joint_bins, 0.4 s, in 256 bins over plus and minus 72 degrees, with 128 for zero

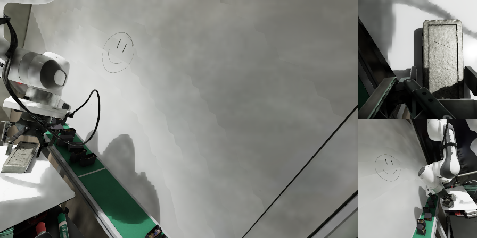R joints 7 9 14 -152 -24 139 -15, 312 85 68, -22 -34 -92, -85 53 1, 67. Camera 92 -425 511, 91 34 -23, 41 -79 45

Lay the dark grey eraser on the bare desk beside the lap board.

128 128 128 128 128 128 128 76
